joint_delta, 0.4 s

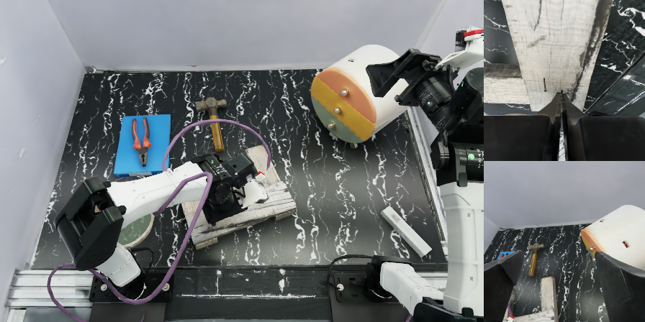R joints -5 59 77 -22 -19 20, 329 -260 441, 97 25 -5, 21 -92 -34, 91. L joints -53 91 62 -56 1 15, 160 101 77, 6 -10 -99, -92 -39 -2, 0. Camera -172 33 944, 50 0 -86, 1 -100 0

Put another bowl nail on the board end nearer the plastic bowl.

L496511481517509500499
